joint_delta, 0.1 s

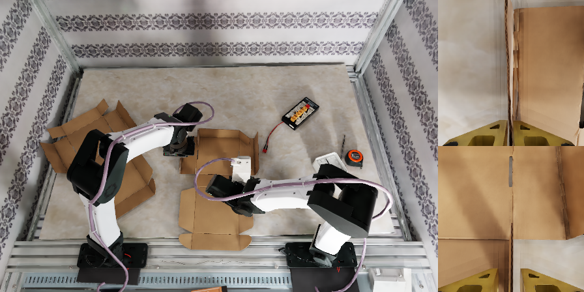R joints 64 93 41 -17 39 57, 228 -74 44, 69 -2 -72, -2 -100 1, 12. L joints -30 108 71 -42 -10 -30, 334 123 44, 26 6 -96, -2 -100 -7, 1. Camera -179 -23 966, 50 1 -87, 0 -100 -2

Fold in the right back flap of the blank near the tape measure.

R494495491495494486501 L499499499498504487499
